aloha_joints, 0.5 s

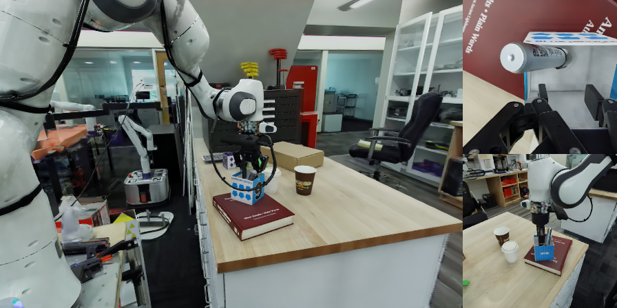R joints 12 27 10 -110 -5 137 -9, 584 231 118, 0 0 -100, -55 84 1, 45. Camera 238 -474 439, 35 89 -28, 93 -37 -2
[0.212, 0.464, 0.171, -1.921, -0.084, 2.390, -0.152, 0.51]

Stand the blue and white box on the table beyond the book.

[0.219, 0.451, 0.165, -1.929, -0.085, 2.388, -0.142, 0.52]
